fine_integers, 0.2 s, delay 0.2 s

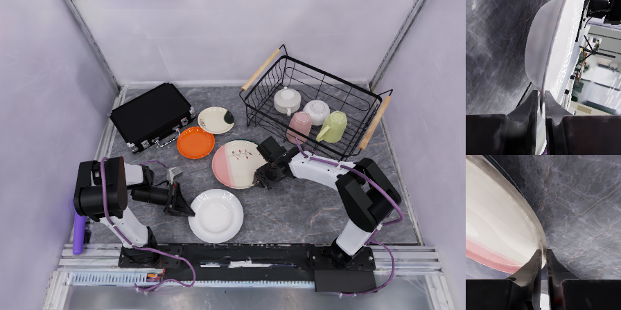R 252 -45 45, 22 22 -95, -80 -52 -30, 6. L 136 178 55, -5 -92 -40, -3 -40 92, 5. Camera -154 7 969, 49 3 -87, 2 -100 -3
25171,-4542,4467,-25039,13363,-1327,577,13637,17808,5515,19777,-620,-347,477

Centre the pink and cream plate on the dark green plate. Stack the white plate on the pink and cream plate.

26253,-5110,4216,-24810,13417,-2473,0,13819,17615,6182,19563,-357,-348,0
